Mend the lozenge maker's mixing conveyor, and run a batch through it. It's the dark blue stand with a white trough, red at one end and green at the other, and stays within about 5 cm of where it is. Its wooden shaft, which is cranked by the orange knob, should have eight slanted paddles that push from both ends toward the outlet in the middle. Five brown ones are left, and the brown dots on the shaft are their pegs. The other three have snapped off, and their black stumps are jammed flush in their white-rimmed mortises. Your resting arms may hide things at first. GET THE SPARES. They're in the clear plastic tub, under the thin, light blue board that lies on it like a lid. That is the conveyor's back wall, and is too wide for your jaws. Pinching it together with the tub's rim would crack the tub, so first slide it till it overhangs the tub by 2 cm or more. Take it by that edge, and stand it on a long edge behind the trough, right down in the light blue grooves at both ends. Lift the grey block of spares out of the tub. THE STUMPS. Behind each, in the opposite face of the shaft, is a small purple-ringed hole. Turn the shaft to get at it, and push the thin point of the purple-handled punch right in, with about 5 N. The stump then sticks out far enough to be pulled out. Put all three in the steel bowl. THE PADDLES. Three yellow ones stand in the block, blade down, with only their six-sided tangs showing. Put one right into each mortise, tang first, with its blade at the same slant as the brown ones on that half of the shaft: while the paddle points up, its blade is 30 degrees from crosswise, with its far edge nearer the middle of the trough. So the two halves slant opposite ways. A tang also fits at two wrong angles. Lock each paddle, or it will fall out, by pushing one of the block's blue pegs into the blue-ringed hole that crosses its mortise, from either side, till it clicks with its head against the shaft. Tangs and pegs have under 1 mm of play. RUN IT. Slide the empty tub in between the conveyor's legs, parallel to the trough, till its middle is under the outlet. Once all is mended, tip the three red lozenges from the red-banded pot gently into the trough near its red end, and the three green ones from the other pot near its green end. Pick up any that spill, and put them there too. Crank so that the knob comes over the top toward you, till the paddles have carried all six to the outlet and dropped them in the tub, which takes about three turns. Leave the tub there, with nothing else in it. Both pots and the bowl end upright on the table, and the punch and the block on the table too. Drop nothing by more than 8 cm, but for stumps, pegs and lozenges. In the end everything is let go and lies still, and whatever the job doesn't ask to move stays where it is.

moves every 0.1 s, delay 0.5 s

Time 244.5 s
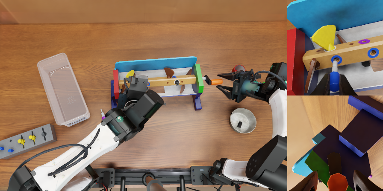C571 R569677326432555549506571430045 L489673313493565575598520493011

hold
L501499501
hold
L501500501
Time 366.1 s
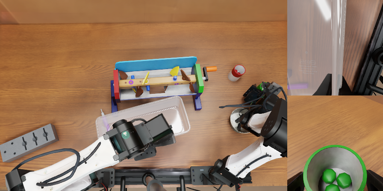C571 R632714332550544574583500444073 L505681267517598505525501403007

L503514509508505502494
L494508506507504505494
L493503506507503505494
L495501506507503504494
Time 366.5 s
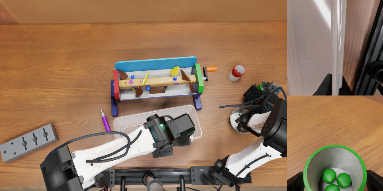C571 R632714332550544574583500444073 L515694267508600497517496402007

L494501506507503504494
L494500506507503504494
L495500506506502504494
L496499505505501503494
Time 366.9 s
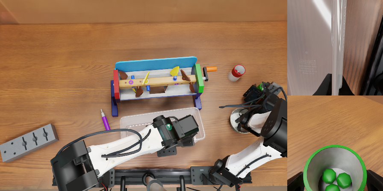C571 R632714332550544574583500444073 L518699267509600498514496401007

L497499504504501502494
L498499502
hold
hold
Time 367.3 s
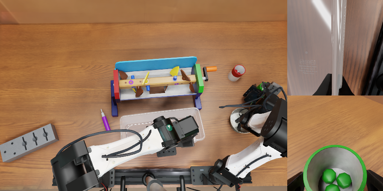C571 R632714332550544574583500444073 L518700268507600501512500401007

hold
hold
hold
L499506508
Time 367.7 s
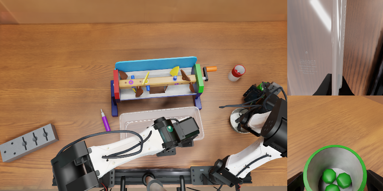C571 R632714332550544574583500444073 L517700269505600504511503401007

L497513517499499500494
L497517524
L495520528
L501510532500500498494
L506500537501501496494
L509495531502501495494
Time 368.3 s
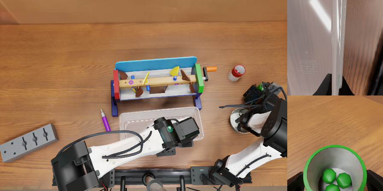C571 R632714332550544574583500444073 L517700270506600505510504401007

L511492534502501495494
L508493537502501495494
L504495543501501496494
L501497544501501497494
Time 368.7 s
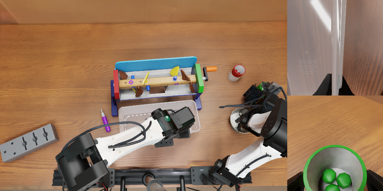C571 R632714332550544574583500444073 L515705279504600504512504401007

L505494534501501496518
L506494519501501497518
L507494510501501497513
L507495508
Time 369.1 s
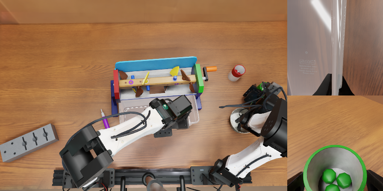C571 R632714332550544574583500444073 L515706289505600505511504401007

L506496507
L506496507
L503497505502499501505
L500499503505499506505
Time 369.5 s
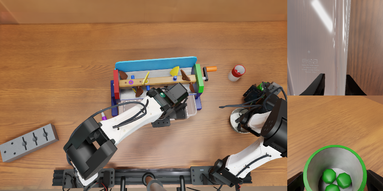C571 R632714332550544574583500444073 L514705295505600506510505401024

L494499503511498507500
L490500505517498506500
L490498509521497505500
L486495510522497505500
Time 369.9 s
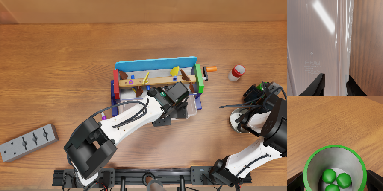C571 R632714332550544574583500444073 L515704296506600507510506401026

L489491513524496504500
L488490514525496504500
L487494513526496505500
L486498514527496506500
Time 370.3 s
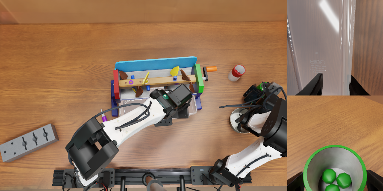C571 R632714332550544574583500444073 L515705298502599516509516402028

L486497514525496506500
L484495513522496506500
L485492510519497504500
L486493508516497504500
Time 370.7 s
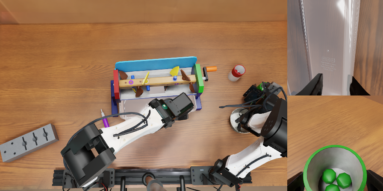C571 R632714332550544574583500444073 L515704303500591541509541409028

L488494507514498504500
L489494507514499504500
L489496506514499505500
L489498502510499505500
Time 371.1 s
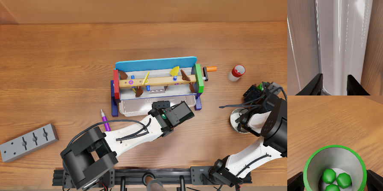C571 R632714332550544574583500444073 L514705308496580560509560421028

L489499499506499505500
L490500497504499504500
L491501496503499503500
L492502496502499502500
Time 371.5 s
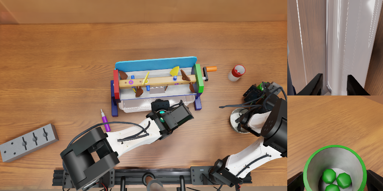C571 R632714332550544574583500444073 L514704311495573569510569428028

L492502496
L495500497
L498498498
L500496499
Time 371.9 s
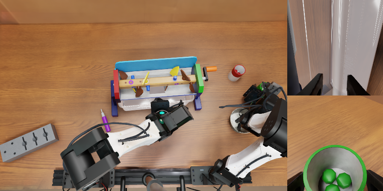C571 R632714332550544574583500444073 L513704312493569572508573432028

L500496499
L501496500
hold
hold
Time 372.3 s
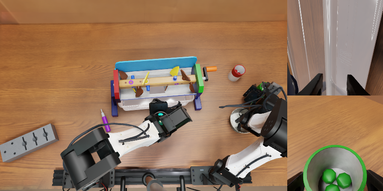C571 R632714332550544574583500444073 L511705311491568573506574432028

hold
R500500501500500501468 L507481493501500497511
R500500501500500501468 L514461486503500493511
R500500501500500501486 L516453479504500492517
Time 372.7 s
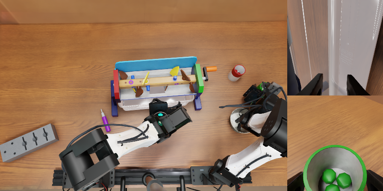C571 R632714332550544574583500444073 L511704311492567573507574433028

R500500501500500500491 L517452480504498490512
R501479501500500500491 L500465484497492489511
R501459500501500499491 L485475489490486487506
R493443501503499499490 L472490490483483484500
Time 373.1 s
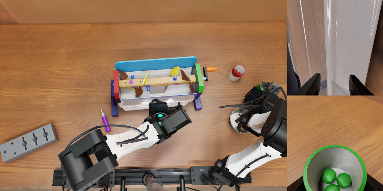C571 R632714332550544574583500444050 L510702307491568572504573432038

R487430507506498498490 L464502491479481481500
R476430508506497500490 L457507489479480472500
R465432509505497503490 L451512484479480466500
R456433507505497506490 L445511480480479457500
